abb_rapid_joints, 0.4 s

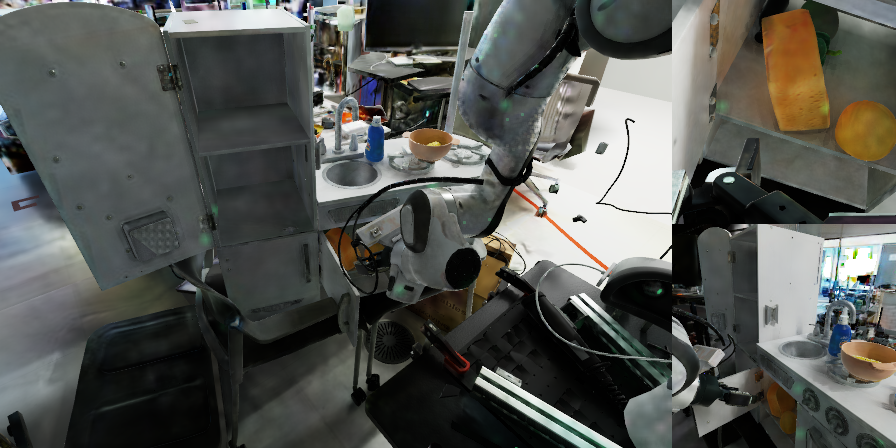R joints 13 40 -2 -126 -150 138 -23, 613 64 156, 82 -17 -54, -7 -98 21, 83. Camera 97 538 744, 66 -46 -59, -58 -82 -1
MoveAbsJ [13.5,39.7,-2.3,-125.9,-150.0,138.3,-23.5], vmax, fine, tool0;
g_MoveTo 83.4;

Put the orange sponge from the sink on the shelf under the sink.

MoveAbsJ [13.9,38.7,-2.2,-126.8,-148.7,137.6,-24.4], vmax, fine, tool0;
g_MoveTo 83.1;
